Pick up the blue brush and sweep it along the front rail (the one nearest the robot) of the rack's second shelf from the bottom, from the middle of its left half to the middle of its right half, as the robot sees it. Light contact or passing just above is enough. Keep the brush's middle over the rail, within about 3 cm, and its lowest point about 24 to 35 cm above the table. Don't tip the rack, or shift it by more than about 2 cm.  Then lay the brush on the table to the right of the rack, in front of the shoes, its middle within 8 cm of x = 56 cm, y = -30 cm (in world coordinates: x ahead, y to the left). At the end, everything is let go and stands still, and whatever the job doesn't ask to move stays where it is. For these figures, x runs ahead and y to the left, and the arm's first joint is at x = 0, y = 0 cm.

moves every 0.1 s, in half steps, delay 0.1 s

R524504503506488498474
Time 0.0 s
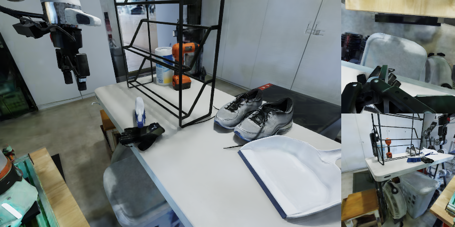C532 R427556375493599486425503566088e344477304

R548508506515474497473
R572512508521462495477
R583516508524456496487
R586520511524454496500
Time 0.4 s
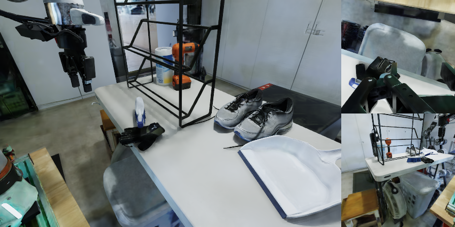C532 R433556376495600493418500558063e345477304

R587522513524454496500
R588522514521454495500
R588524514521452495500
R588524514521452495500
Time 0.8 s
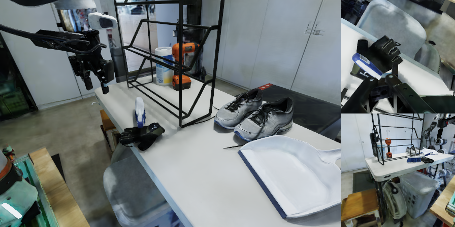C532 R445558377498600506408496538062e350476302

R591522515521452495500
R594520515523454494500
R595520517523454494500
R570514517517466496500
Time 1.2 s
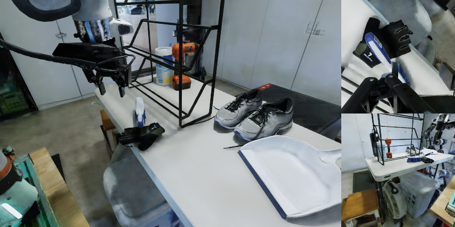C532 R456562378499599517401496516062e358474302

R564514519515468497500
R561512521515470497500
R561512521515472497500
R550508516512480499500
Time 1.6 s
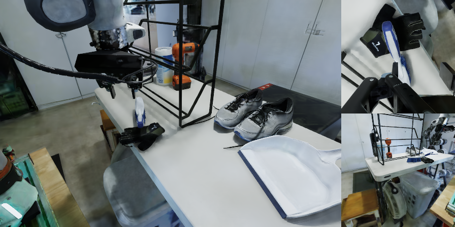C532 R463565379497597525400497500062e364473303

R546508514509482499500
R542506515509484499500
R540506516509484499500
R539506514508486497500
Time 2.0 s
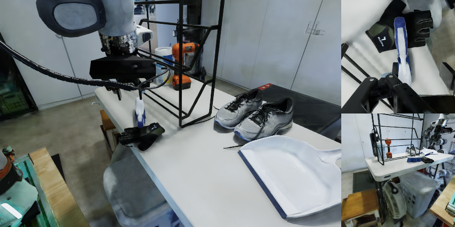C532 R468566379495596529400498491062e369472305

R538506513508486497500
R538506513508486497500
R537506511508486497500
R534506510506490498500
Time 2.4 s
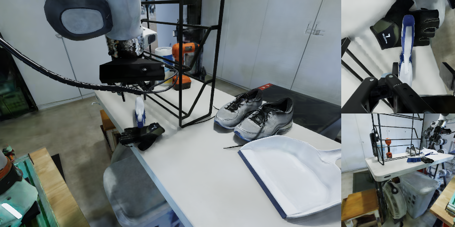C532 R470567380494595532401499485062e372472306

R528504509504494499500
R524502510
R520500511
R518498509
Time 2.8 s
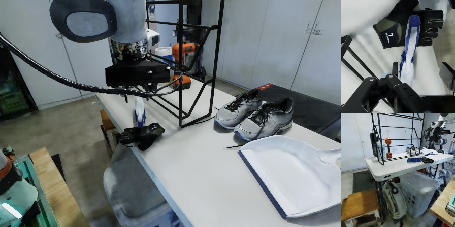C532 R472568380493594533402499482062e374471307

R516498509
R517498507
R515500507
R512502504
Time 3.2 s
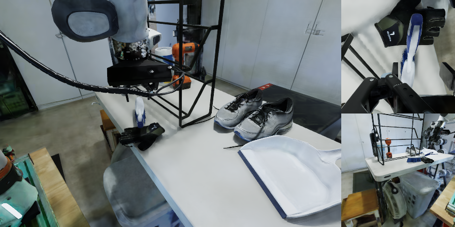C532 R473567381493594534402500482062e375471308

R507502503
hold
hold
hold
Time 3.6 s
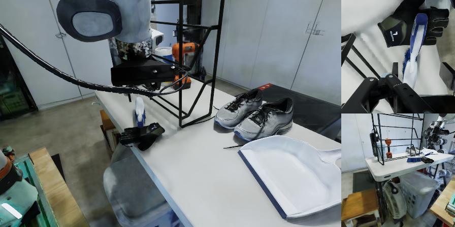C532 R475568381493594533402500481062e376471309

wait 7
R492522503
R487546506
R484568511
R481584515
R484592519
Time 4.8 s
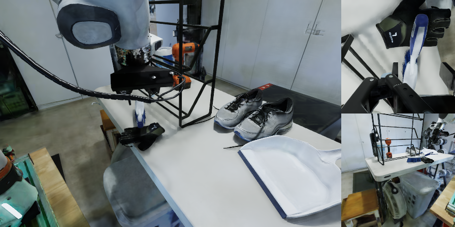C532 R473572382494594535402500482062e377470310

R488588518
R493570515
R496562512
R498552511
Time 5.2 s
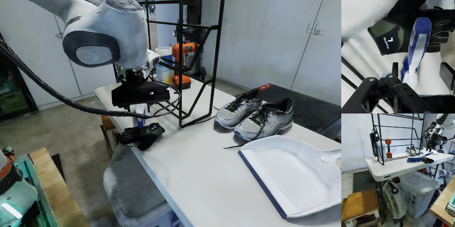C532 R471583385494593535402500482062e380470313

R499548508
R499544508
R499536506
R498532504
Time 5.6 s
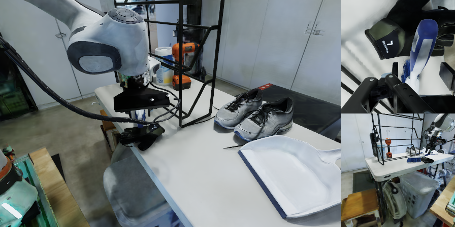C532 R471588387494593535402500482062e382469317

R498530504
R496530505
R496532505
R496532505
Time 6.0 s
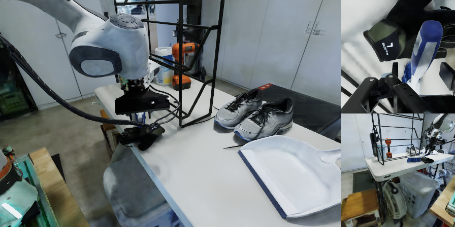C532 R471590387494593535402500482062e384469319

R497526502
R498520501
R497516500
R497514500
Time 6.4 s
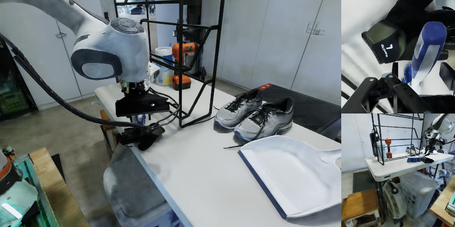C532 R471592388494594535402500482062e385469321

R497512500
R497512500
R497512500
R500510500
R500506500
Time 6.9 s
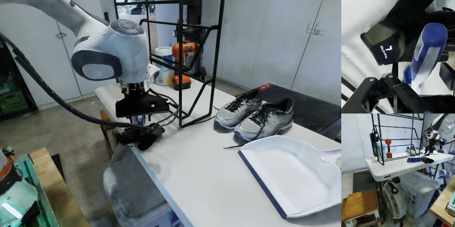C532 R471593388494594534402500482062e385469322

hold
hold
hold
hold
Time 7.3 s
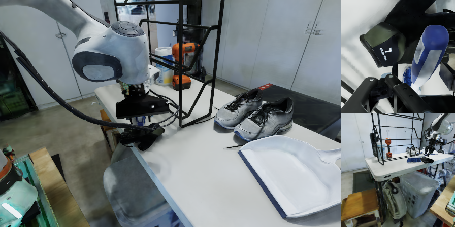C532 R471594388494594533402500482062e385469323

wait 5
R500496500500500500460
R500496500500500500460
R500496500500500500460
R500498500500500500460
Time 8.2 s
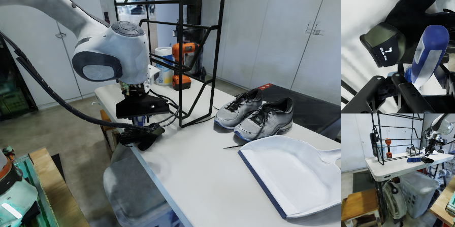C532 R471594388494594533402500482043e385469323

R500498500500500500462
R498498501500500500472
R498498501500500500476
R498498501500500500476
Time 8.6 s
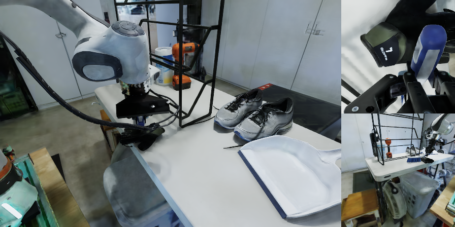C532 R471594388494594533402500482024e385469322

R487480506500504500476
R478460513500508500490
R465438520500512500490
R450424523501514502490
R437418522501516502490
R432416521502516503490
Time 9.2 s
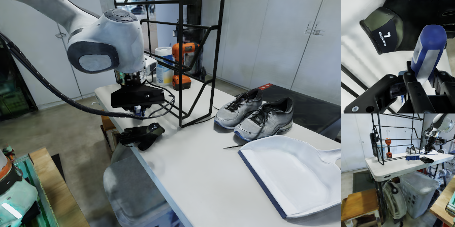C532 R469587392496594533401501486024e381469318

R429418518501518502490
R429422518500518503490
R429426518500518503490
R429428518497516502490
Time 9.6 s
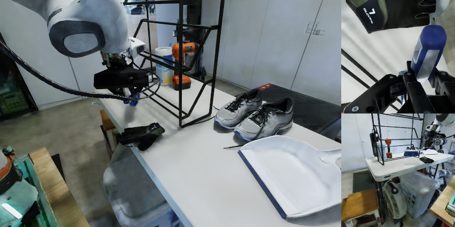C532 R460575398499594535400501493024e372471309

R431432516497516502490
R434434517496518501490
R435436516496518501490
R437436515496518501490
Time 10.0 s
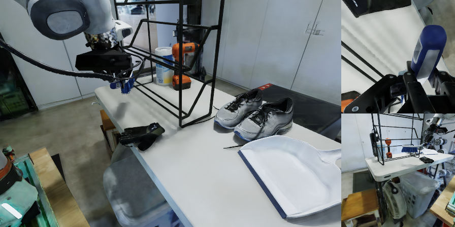C532 R451563403500593536400500500024e365473303

R438438516494518502490
R441436517494518502490
R443436520494520502490
R447434522496520501490
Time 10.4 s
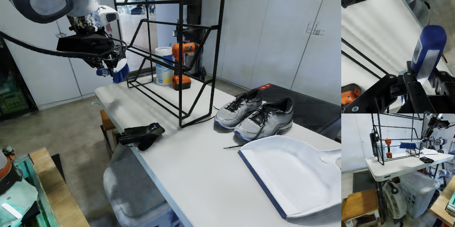C532 R442554408502593536400500507024e359475299

R449432525496520501490
R449432528494522502490
R450432533495522503490
R450432537495522503490
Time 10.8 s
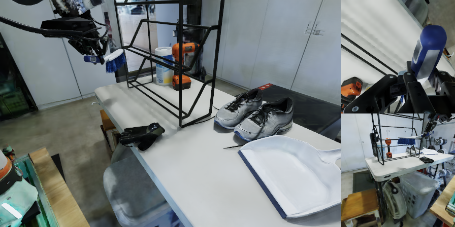C532 R434544414506593536401501515024e355477297

R454432542495524503490
R455434544496524505490
R458434549496526505490
R461436552496526505490
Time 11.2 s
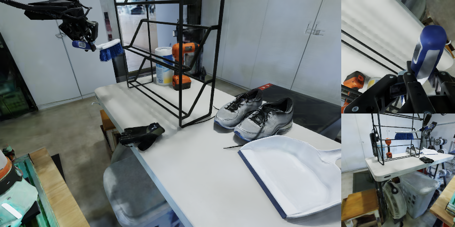C532 R427534420510593535403501524024e353477298

R468438559496528505490
R473442565495528506490
R485462549493522505490
R498482533492516506490
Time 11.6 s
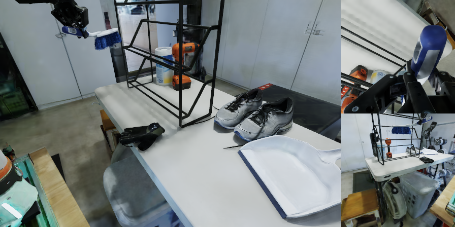C532 R420524428514593535406501534024e352476300

R507496517492510506490
R510502508495508506490
R509502503495508506490
R507500503495506503490
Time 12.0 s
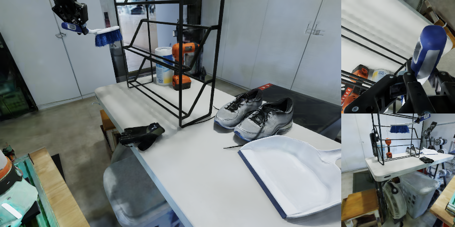C532 R420522431514593533407501537024e352475304

R504500502495506503490
R501500504
hold
hold
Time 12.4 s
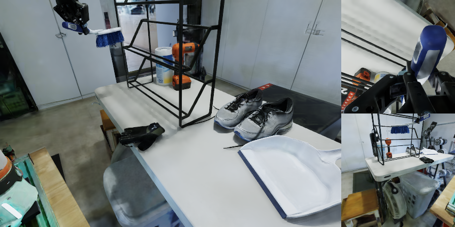C532 R420522431514594531408500539024e353474306

hold
hold
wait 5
R509500523502510499490
R518500551502520499490
